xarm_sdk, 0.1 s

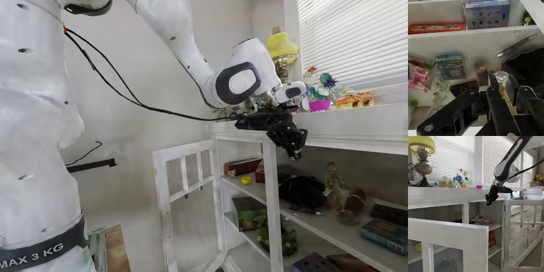R 589 -145 -122, 43 -8 -90, 24 97 2, 18. Camera 108 -422 -7, 52 85 -7, 85 -53 -9
arm.set_servo_cartesian([589.4, -144.8, -121.6, 178.5, 25.9, 165.7])
arm.set_gripper_position(169)

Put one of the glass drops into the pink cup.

arm.set_servo_cartesian([568.2, -140.7, -48.8, 176.7, 25.8, 164.9])
arm.set_gripper_position(3)
